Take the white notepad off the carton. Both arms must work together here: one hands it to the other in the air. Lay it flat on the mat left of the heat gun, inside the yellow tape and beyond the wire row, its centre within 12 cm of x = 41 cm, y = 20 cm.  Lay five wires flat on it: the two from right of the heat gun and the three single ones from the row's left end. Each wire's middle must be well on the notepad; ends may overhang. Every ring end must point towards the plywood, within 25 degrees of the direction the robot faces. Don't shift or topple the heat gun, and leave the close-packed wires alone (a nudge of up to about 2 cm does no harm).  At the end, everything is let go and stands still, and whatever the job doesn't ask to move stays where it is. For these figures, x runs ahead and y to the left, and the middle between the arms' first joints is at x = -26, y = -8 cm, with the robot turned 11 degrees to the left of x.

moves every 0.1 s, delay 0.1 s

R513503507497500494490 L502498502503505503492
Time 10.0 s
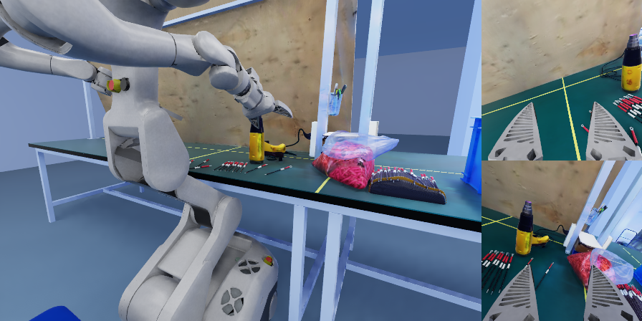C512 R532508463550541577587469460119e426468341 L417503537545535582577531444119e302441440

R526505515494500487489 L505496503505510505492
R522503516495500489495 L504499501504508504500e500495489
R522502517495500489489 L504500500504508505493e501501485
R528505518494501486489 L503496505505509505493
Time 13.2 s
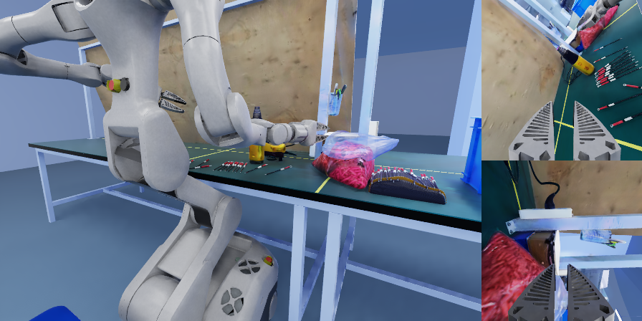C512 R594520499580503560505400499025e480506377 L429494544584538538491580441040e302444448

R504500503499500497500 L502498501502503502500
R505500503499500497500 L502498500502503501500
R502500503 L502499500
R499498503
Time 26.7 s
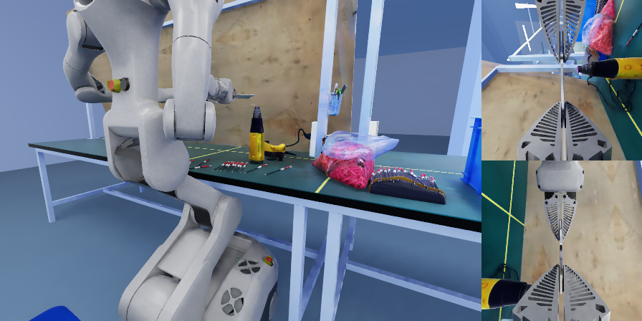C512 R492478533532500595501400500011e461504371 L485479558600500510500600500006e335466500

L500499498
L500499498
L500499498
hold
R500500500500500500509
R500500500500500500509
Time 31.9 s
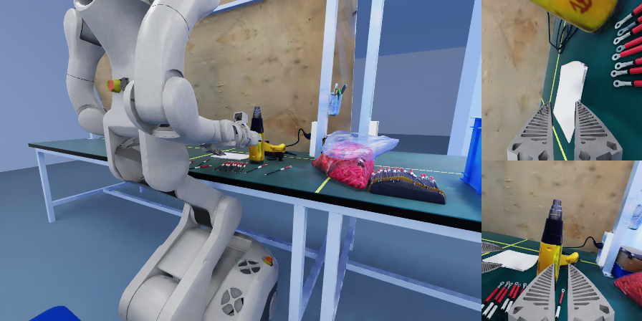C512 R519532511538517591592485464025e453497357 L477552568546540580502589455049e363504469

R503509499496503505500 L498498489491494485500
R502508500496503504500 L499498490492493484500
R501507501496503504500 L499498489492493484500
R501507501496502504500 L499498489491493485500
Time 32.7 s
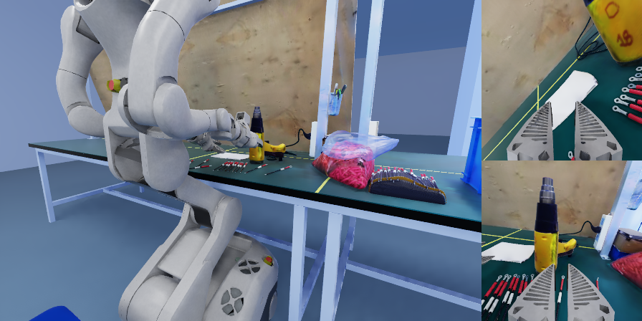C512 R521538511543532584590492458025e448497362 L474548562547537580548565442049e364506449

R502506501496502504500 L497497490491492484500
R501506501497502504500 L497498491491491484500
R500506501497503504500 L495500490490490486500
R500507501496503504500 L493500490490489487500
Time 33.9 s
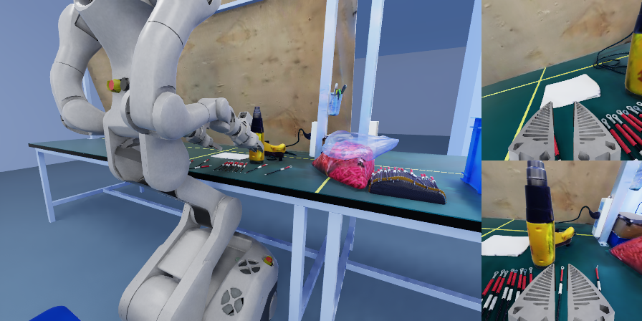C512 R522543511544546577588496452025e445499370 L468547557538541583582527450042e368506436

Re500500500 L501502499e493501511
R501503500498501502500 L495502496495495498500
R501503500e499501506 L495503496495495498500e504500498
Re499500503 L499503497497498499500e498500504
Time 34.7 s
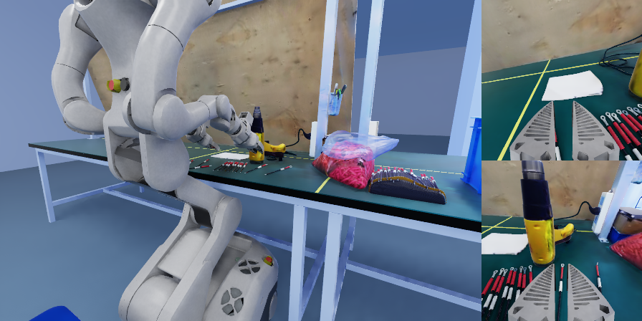C512 R522545511544550575587497451025e445499373 L465548555531548582588518457034e368506437

R501503500498502502500 L495504494495494498500
R500504500e499501506 L495503496495495498500e506500498
Re500500502 L500502497497498499500e499501506
R498500501e500500499 Le493501511
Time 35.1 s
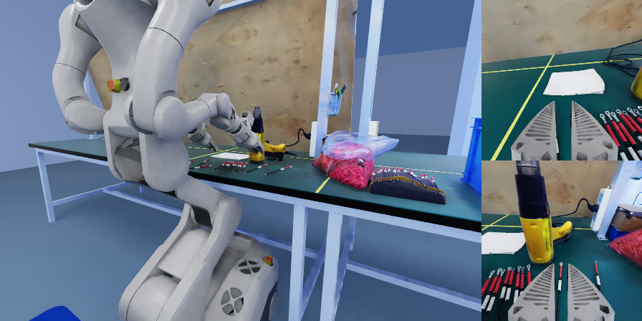C512 R523546511545552573586497449025e444500376 L463549553527551582591514461031e370506437

R498504501498500502500 L496502496495495498500
R498504501e499501506 L495502496495495498495e506500498
R499500502e499500503 L500501497498499499495e499500504
R499500501e500500500 L502501499e494501509
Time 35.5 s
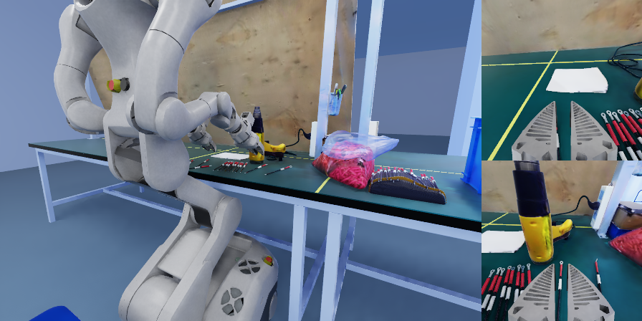C512 R523547511544554572586497449025e444500378 L461550553524554581593511465026e370506438

R500505500497502503500 L496503495495495498500
R500506500497502503500e499501510 L496502496495494497500e508501499
R499501502e500501504 L501501497497498498500e500501506
R498500501e500500500 L502500500e494501511
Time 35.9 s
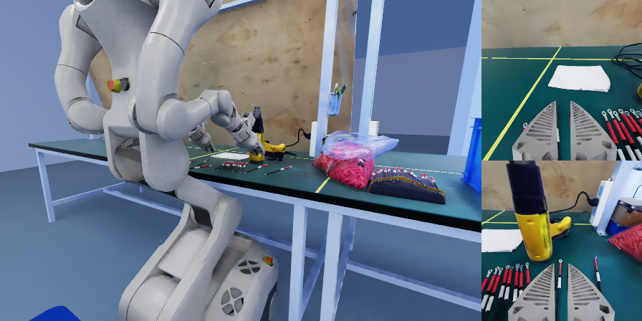C512 R523548511545556569585498447025e444500380 L460551551521557579595507469026e371507439

R498506501497502504500 L496501496495495498500
R498506501497502504500e504503510 L496501496496495498500e512500493
R499502502e505503502 L501501497e504500499
R500508501498500501500 L496506493497498499500
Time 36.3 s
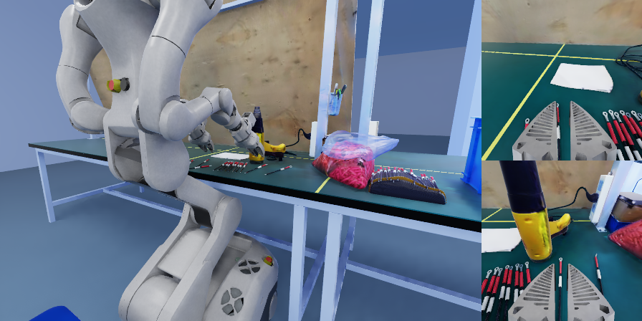C512 R523549511545559567584499445025e445501383 L458551551519559578596505473026e372507439

R499508501e501501505 L496505494497498499500e499500500
R499509501498501503500 L494506493497497499500
R499507500e500500505 L496504495e498500501
R501508499498501502500 L496505494497498499500
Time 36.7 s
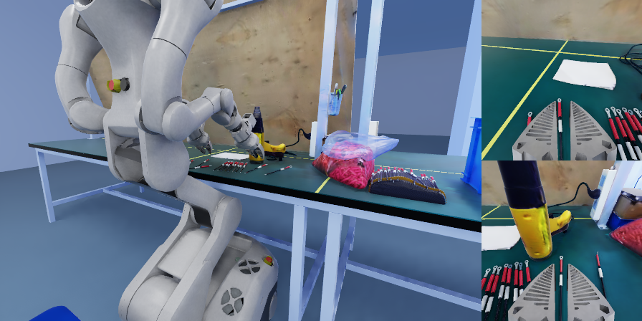C512 R523551512544562565583499445025e445501385 L456553549517562577597503477026e371506438

R501507499e505502501 L498503496e502499495
R500504499e504502499 L500502497e500500500
R501506499499501501500 L499504496499499499500
R500508499 L497504496499498499500
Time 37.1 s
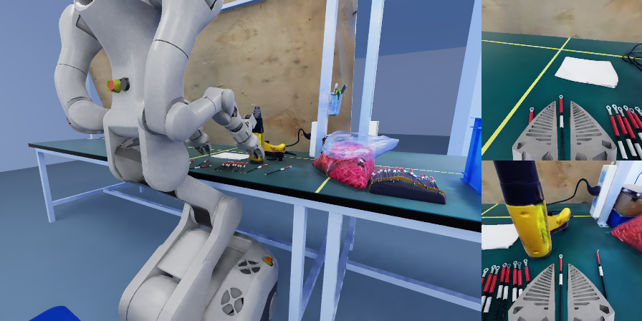C512 R523553512544563564583499444025e446502386 L454553548515563576598501479026e371506437

R500508499 L497506494
R501506499 L498506494
R500505500 L499506495
R500505499e507503498 L499505495
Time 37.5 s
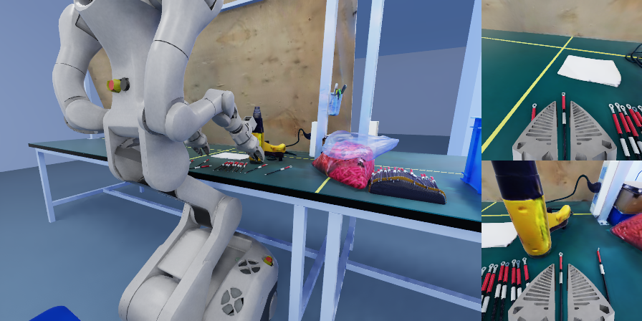C512 R523555512544564563583499444025e447502386 L452555547514564576598501481026e369506436

R500505499e508503498 L500505495
R502504499 L500504495
R501503500 L500504496
R501503500 L501503497e502499494
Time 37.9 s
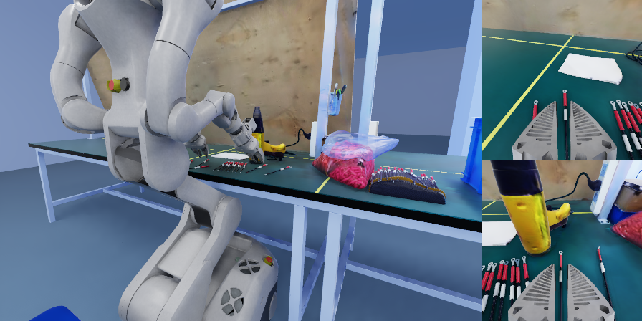C512 R523556512544564563583500444025e448502386 L451556545514564576598500481026e368506435

R500502500 L502501498e504499495
L502501498
L501501499
L501501499
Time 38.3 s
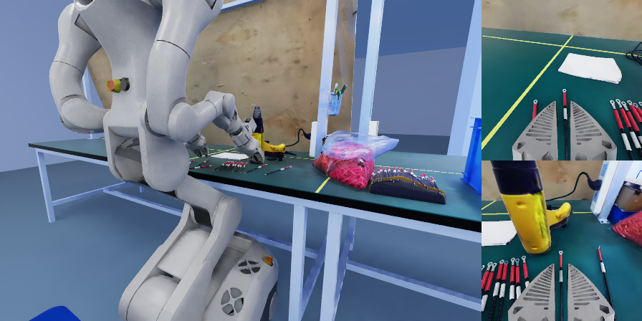C512 R523556512544564563583500444025e448502385 L451556545515564576598500481026e369505434

L501501499
hold
hold
hold
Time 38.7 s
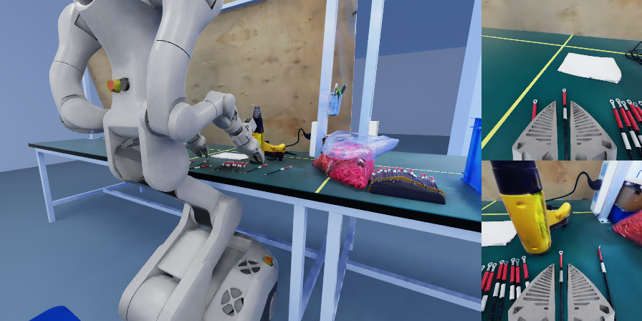C512 R523556512544564564582500443025e448502386 L452557545515564576598500480026e369505434

hold
R501502501499500501494
R502504502499499501494
R501504503500498501500
R500505502500497500500
R501504502
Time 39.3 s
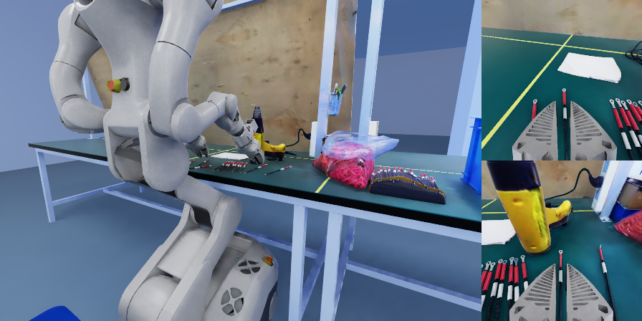C512 R524558512542565564583501445019e449503386 L452557545515564576598500480026e369505434

R501503502
R500503502
R500504501
R500504501
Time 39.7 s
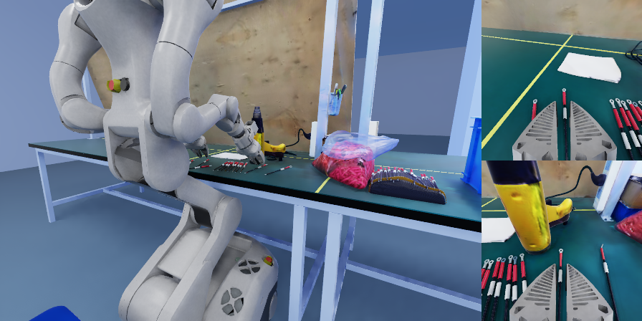C512 R524560513541565564584500446019e450503386 L452557545515564576598500480026e369505434

R499503501
R499502501
hold
R499501500
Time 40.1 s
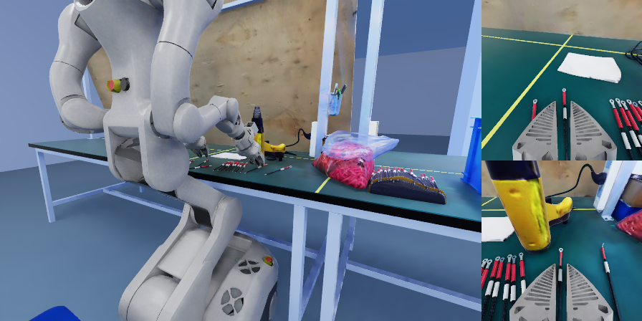C512 R524561513541565564584500446019e451503386 L452557545515564576598500480026e369505434

hold
R499502500
R499502500
R499502500
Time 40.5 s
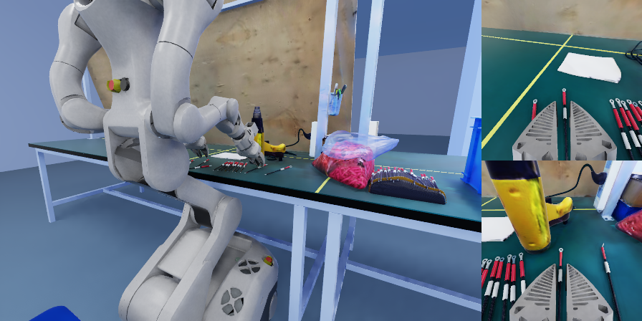C512 R524561513541564564584500446019e451503386 L452557545515564576598500480026e369505434

R499502500
R499502500
R499502500
R499502500
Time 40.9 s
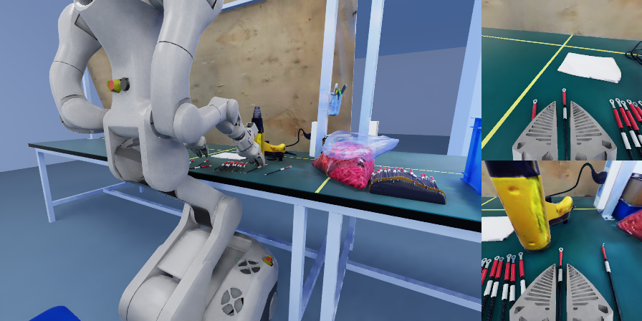C512 R524562513541564564584500446019e451503385 L452557545515564576598500480026e369505434

R499502500
R499502500e504501498
R499503499e504501497
R500500500
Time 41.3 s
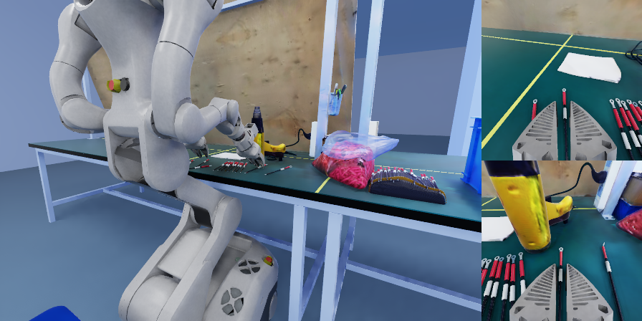C512 R524562513541564565584501446019e451504385 L452557545515564576598500480026e369505434

hold
hold
hold
R499501500500500500480
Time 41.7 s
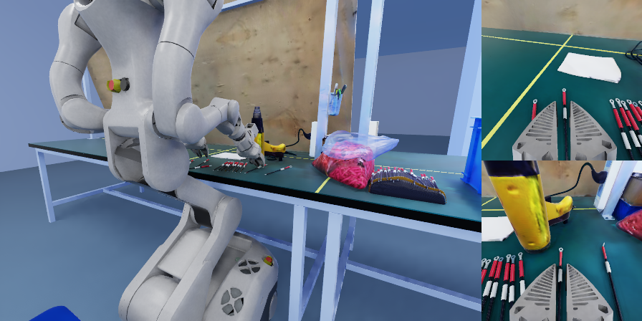C512 R524562513541564565584500446019e452504385 L452557545515564576598500480026e369505434

R499501500500500500480
R499501500500500500494
R500500500501500500494
R500500500501500500494
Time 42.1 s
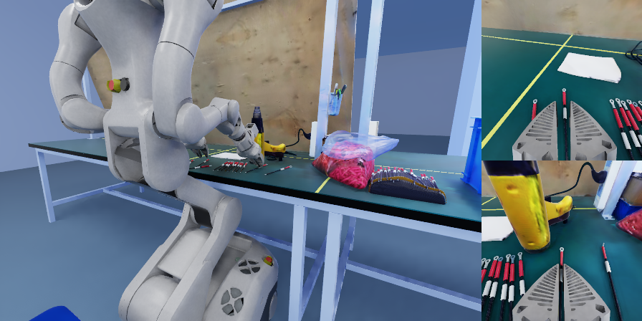C512 R524562513541564564584500446006e452504385 L452557545515564576598500480026e369505434

hold
hold
hold
L501502500499501500492
L502504501499501500492
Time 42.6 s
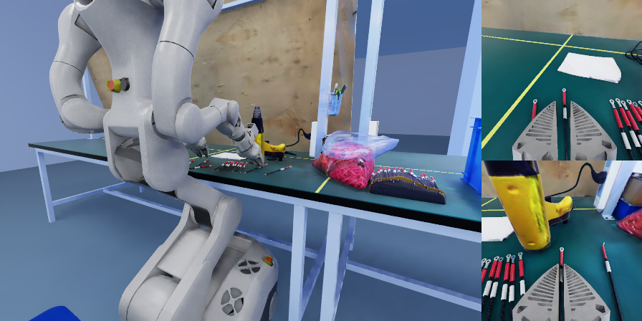C512 R524562513541564565584501446006e452504385 L451557545515564575598500480024e369505434

L504504502
L504505501
L504503501
L503503501
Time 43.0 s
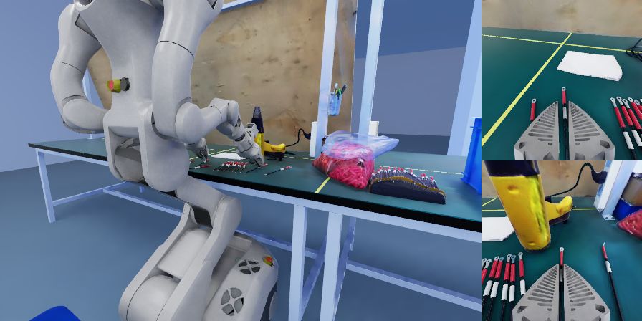C512 R524562513541564565584501446006e452504385 L452559545515565575598501480018e369506435

L502503501
L502504501
L501504501
L501502501
